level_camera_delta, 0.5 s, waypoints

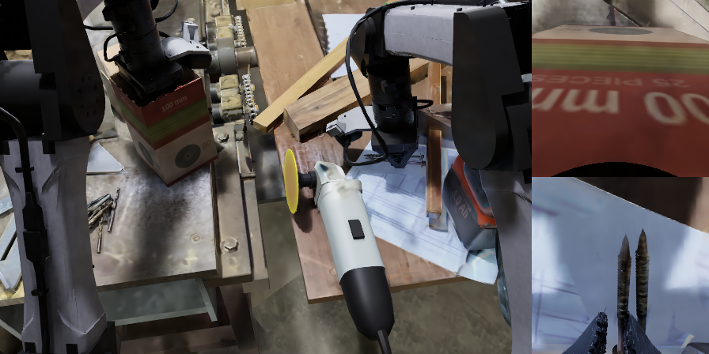R 192 553 491, 24 97 -5, 21 0 98, 14. L -198 462 541, 0 100 -2, 64 -2 -77, 22. Camera 567, -4 77 64, 100 6 0

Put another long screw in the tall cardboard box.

R501505497499500500486 L500478489495501500501
